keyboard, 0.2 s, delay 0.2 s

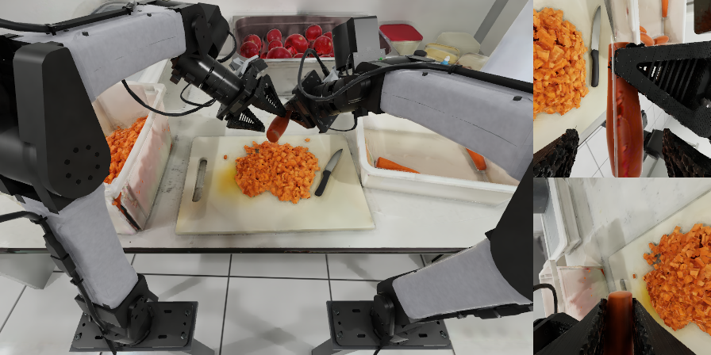R 51 361 458, -56 64 53, 60 75 -27, 21. L 10 348 414, 77 63 -7, 60 -77 -23, 67. Camera 562, 1 79 61, 100 -1 0

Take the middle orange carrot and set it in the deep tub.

R> x21 L> d11 f12 s6
